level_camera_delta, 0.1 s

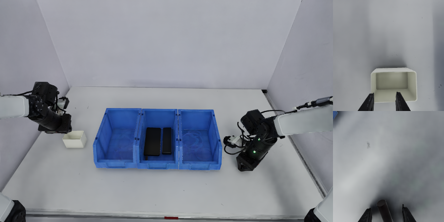R 295 661 448, -11 99 11, 72 1 69, 37. L -396 581 558, 0 88 47, 100 0 -1, 28. Camera 675, 0 66 76, 100 0 0

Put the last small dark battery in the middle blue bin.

R500500500500500500501 L488495504495500501499
